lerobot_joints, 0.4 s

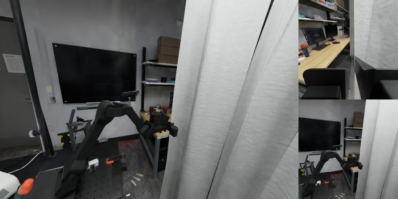R joints 16 121 66 50 1 0, 564 155 162, 96 25 -9, 25 -97 -1, 3. Camera 170 -345 504, 36 89 -27, 93 -36 7
{"j1.pos": 15.6, "j2.pos": 121.4, "j3.pos": 65.8, "j4.pos": 50.3, "j5.pos": 0.8, "j6.pos": 0.3, "grip.pos": 4}

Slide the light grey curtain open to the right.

{"j1.pos": 12.3, "j2.pos": 120.4, "j3.pos": 64.0, "j4.pos": 51.4, "j5.pos": -1.0, "j6.pos": 0.2, "grip.pos": 0}
